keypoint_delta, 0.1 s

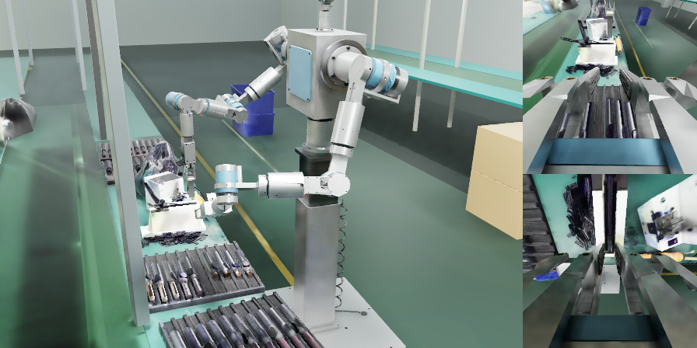R -276 767 1889, 1 100 0, -29 0 96, 16. L -183 727 1590, -25 50 83, 95 -1 30, 35. Base. Camera 920, 0 34 94, 100 0 0

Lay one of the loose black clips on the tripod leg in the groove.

R528457506475497451452498527 L500500500504500501496500498 B500500502
